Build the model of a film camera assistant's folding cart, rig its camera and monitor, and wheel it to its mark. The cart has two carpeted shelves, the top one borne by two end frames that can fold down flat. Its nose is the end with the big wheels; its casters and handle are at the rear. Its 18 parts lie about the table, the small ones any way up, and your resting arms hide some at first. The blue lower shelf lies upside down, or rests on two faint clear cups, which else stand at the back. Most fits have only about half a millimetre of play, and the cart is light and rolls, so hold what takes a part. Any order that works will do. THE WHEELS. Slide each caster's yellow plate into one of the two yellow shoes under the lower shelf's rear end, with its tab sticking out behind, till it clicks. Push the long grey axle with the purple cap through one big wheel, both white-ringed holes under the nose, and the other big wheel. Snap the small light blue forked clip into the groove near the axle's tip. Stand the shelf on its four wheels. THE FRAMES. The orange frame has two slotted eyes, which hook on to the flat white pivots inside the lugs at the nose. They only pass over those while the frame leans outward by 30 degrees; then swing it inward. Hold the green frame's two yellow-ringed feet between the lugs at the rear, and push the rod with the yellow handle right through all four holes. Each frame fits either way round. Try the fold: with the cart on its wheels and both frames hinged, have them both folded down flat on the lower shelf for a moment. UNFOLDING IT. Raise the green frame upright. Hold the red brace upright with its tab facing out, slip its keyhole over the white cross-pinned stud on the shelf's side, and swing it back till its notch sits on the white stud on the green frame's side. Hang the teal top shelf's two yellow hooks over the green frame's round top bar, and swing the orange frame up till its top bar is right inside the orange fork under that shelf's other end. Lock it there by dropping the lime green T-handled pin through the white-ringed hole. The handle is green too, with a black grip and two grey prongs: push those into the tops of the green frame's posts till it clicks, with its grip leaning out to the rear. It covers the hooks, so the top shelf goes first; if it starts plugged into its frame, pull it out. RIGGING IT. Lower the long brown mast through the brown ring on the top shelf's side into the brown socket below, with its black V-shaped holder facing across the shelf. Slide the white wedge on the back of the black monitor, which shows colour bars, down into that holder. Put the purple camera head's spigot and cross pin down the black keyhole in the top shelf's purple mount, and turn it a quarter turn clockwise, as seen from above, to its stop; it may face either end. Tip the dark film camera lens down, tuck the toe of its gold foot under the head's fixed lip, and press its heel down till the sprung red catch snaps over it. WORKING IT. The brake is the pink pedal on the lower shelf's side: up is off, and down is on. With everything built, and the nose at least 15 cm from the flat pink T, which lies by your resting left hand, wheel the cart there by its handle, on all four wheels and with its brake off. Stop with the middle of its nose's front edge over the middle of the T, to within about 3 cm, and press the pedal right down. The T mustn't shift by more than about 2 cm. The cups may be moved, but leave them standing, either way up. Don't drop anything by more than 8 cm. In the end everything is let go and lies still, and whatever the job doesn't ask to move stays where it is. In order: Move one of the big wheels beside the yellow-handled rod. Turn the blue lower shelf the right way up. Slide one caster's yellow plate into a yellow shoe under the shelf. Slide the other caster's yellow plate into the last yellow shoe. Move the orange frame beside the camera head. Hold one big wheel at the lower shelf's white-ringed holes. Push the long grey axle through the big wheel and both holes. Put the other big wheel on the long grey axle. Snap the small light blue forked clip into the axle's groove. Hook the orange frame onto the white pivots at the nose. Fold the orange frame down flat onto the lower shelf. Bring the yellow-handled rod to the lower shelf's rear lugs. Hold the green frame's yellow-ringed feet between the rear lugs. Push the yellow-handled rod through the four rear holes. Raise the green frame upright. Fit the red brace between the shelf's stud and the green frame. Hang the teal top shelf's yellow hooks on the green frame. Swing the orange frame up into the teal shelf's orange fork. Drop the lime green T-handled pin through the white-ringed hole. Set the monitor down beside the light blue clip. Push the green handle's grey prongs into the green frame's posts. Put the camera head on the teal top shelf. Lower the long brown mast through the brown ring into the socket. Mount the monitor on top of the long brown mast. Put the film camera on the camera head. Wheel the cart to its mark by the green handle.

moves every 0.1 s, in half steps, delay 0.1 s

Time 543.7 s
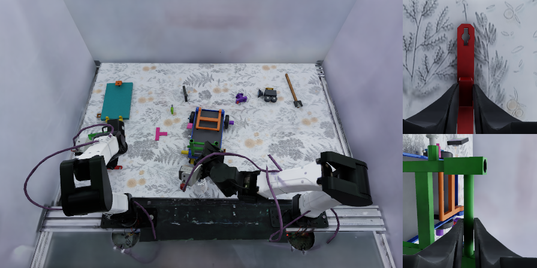C560 R501693348444523580503404529009 L400727344430572500500500600011

L500502496
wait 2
L500482500
L500464500
L525450508497502486490
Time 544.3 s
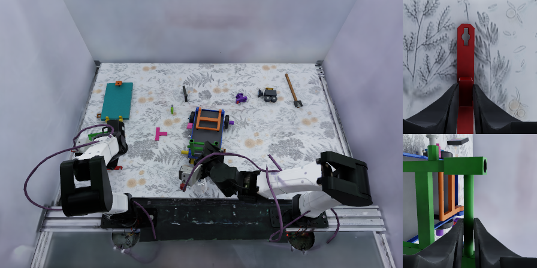C560 R501693348444523580503404529009 L400727343430572500500500600011

L547438522497502472490
L573450532495504456490
L594472525491504446490
L608492518485506439490
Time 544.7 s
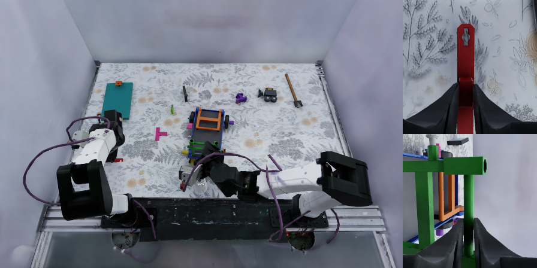C560 R501693348444523580503404529009 L405718349439579503501497600011

L614498514484504436490
L614494519487504434490
L617490522489504434490
L616488524490504432490
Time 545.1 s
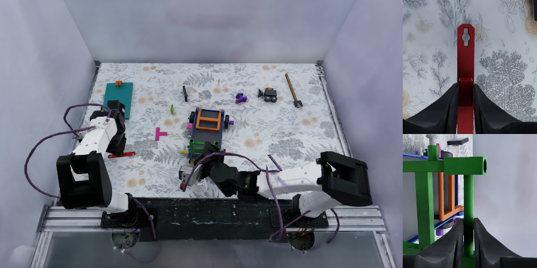C560 R501693348444523580503404529009 L418718354462592501503500600011

L620486526488504432490
L620482526488504432490
L621480526490504432490
L623478527490504432490
